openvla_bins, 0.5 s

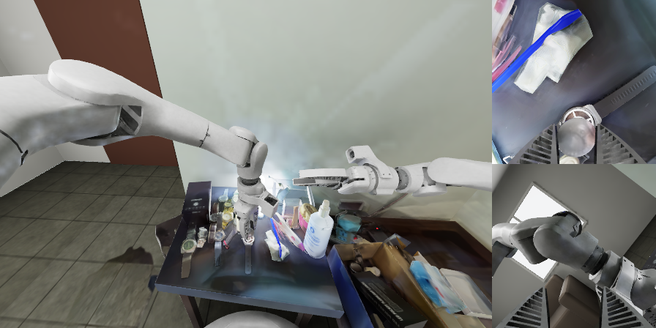R 152 39 493, -100 -1 0, 0 38 93, 58. L 11 250 669, 0 84 54, -57 44 -69, 41. Base. Camera 618, 0 -84 -54

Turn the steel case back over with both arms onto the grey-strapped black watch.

128 128 128 128 128 128 126 128 138 137 121 123 134 73 128 128 128
